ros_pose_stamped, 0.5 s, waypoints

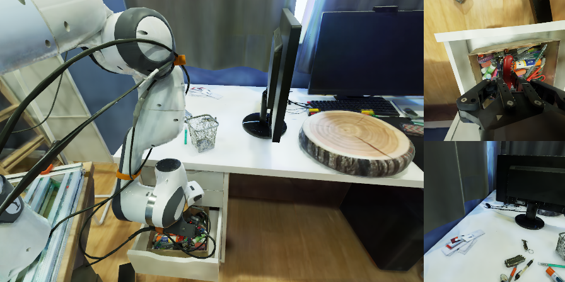R 340 153 -234, 6 4 -100, -88 48 -3, 24. Camera 311 -322 500, 23 78 -58, 96 -29 0
pose: {position: {x: 0.3404, y: 0.1528, z: -0.2344}, orientation: {x: -0.512, y: 0.858, z: 0.005, w: 0.035}}
gripper: {position: 0.0235}

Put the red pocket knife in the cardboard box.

pose: {position: {x: 0.3289, y: 0.1625, z: -0.2771}, orientation: {x: -0.517, y: 0.855, z: 0.022, w: 0.035}}
gripper: {position: 0.0000}
